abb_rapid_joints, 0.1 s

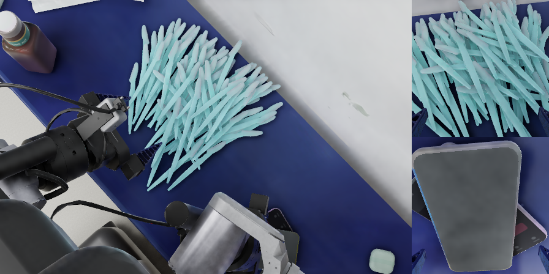R joints -64 -28 83 -114 -45 102 -113, 251 -89 50, 14 -21 -97, 82 57 0, 103. L joints 48 17 -11 -140 11 29 93, 245 222 95, 80 -12 -59, -14 -99 0, 103. Camera 199 -1 1021, 12 13 -98, 73 -68 0
T_ROB_R: MoveAbsJ [-63.9,-27.7,82.8,-113.8,-45.5,102.1,-113.2], vmax, fine, tool0;
T_ROB_R: g_MoveTo 103.4;
T_ROB_L: MoveAbsJ [48.2,17.2,-11.3,-139.9,10.8,29.0,93.0], vmax, fine, tool0;
T_ROB_L: g_MoveTo 103.4;

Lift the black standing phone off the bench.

T_ROB_R: MoveAbsJ [-63.9,-27.6,83.6,-113.5,-44.9,101.5,-113.3], vmax, fine, tool0;
